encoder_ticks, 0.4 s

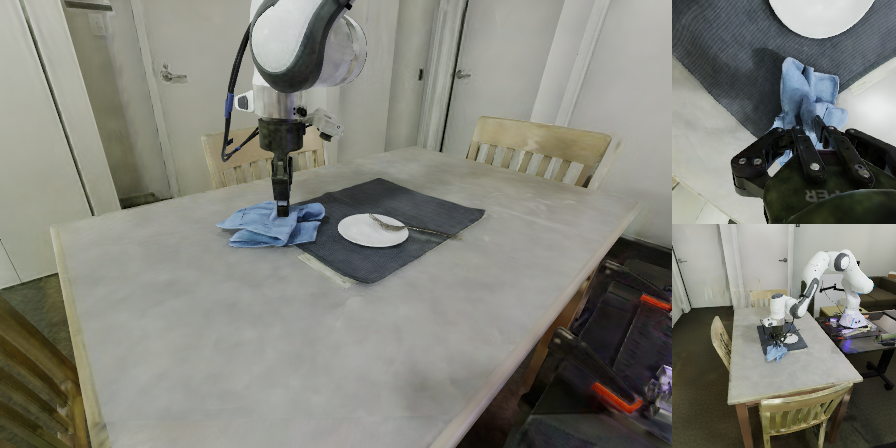R joints 17 42 2 -95 -1 139 -36, 650 223 57, 0 0 -100, -81 59 0, 22. Camera 160 525 314, 66 -59 -45, -65 -76 3
2243,2528,2069,970,2034,3625,1638,22

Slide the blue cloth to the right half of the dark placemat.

2244,2512,2069,964,2036,3612,1636,0
